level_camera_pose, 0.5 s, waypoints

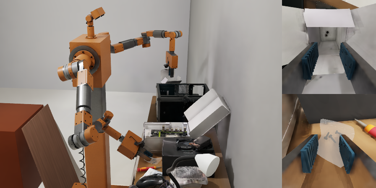R 41 846 1385, 83 53 -17, -20 0 -98, 31. L 219 649 2191, 0 100 1, -19 -1 98, 34. Camera 862, 0 34 94, 100 0 0
R510711596583553483480500402031 L555662798500600501481499598034

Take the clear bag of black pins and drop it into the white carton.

R510711596583553483480500402026 L555662798500600501481499598033
